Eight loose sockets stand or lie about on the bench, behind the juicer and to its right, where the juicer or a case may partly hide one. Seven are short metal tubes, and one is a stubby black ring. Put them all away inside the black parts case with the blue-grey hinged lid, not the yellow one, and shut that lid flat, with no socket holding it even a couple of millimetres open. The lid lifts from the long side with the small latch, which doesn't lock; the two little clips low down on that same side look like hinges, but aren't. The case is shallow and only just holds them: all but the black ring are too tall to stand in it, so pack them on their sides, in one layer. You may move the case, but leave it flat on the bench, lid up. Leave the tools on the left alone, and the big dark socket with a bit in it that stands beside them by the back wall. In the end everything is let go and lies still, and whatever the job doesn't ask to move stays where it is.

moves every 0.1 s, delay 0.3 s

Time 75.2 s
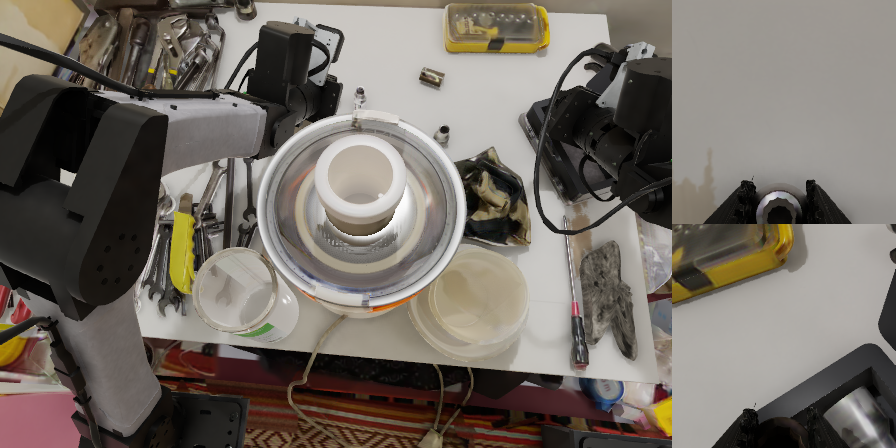C571 R578638347494557582593534483021 L492649363529566569593500462022

R505518500498503498500 L500500502503499499500
R505523499497502498500 L499500502503499499500
R505524498497502498500 L499500502
R505523497496502498500 L499500502
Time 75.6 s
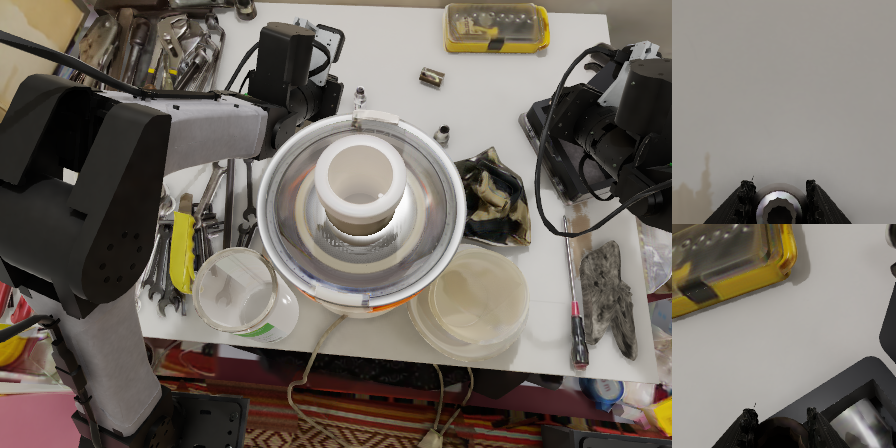C571 R578637348494555584592535483021 L493649363529565570592500462022

R505520498496502498500 L499500502
R504518499496502498500
R505518499496502498500
R505518499496502498500
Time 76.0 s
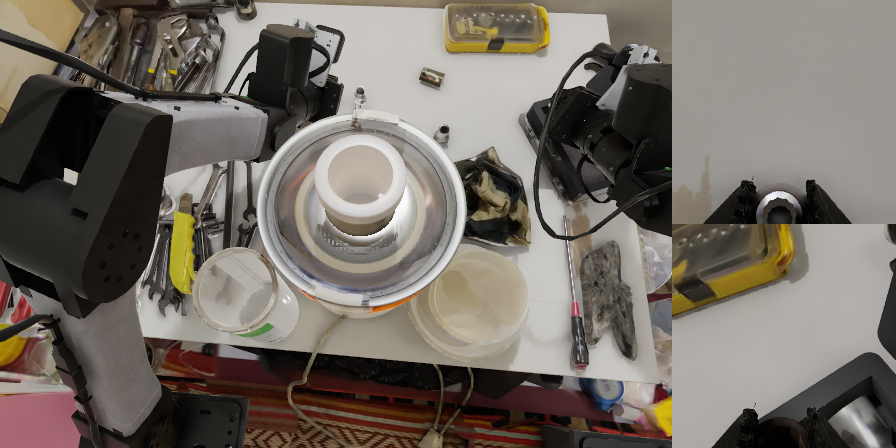C571 R578638348494554584592535484021 L493649364529564571592500462022

R504516499497502498500
R503509499
R502504500
hold
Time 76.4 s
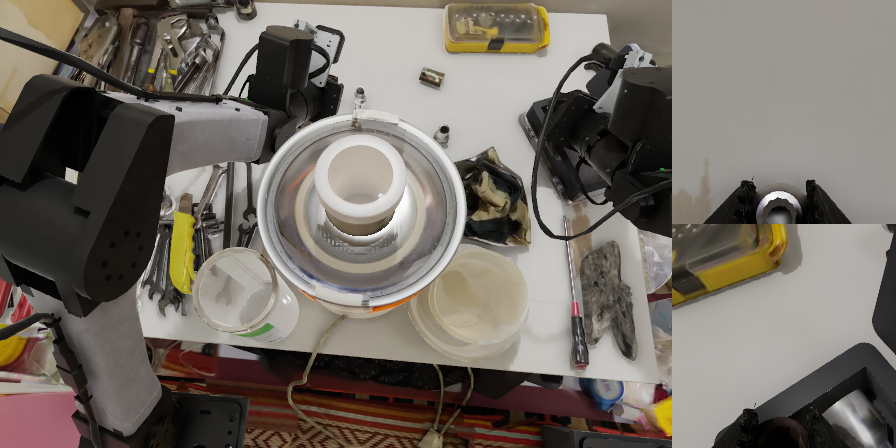C571 R579641348495556583592534482021 L493649364530563572592500462022

hold
hold
hold
R499500500500500500514 L500501500500500500520
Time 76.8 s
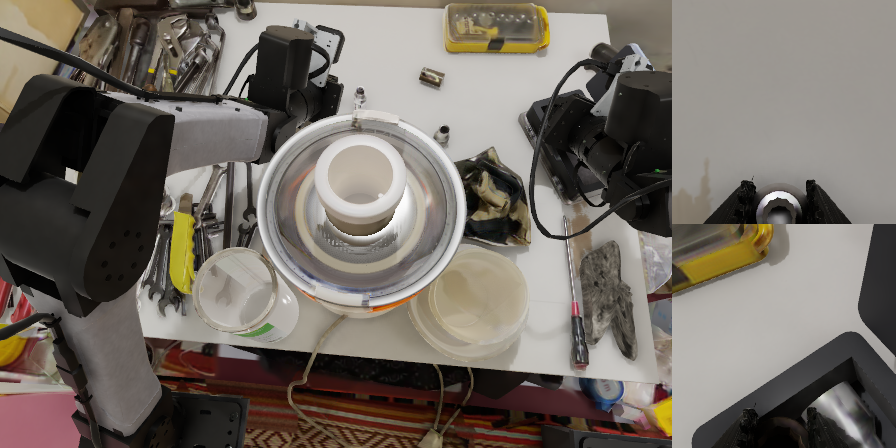C571 R580643347497557582592533481021 L493649364530563572592500462022

R499500500500500500508 L500500500500500500520
L500501500499500500513
L499502499
L499502499
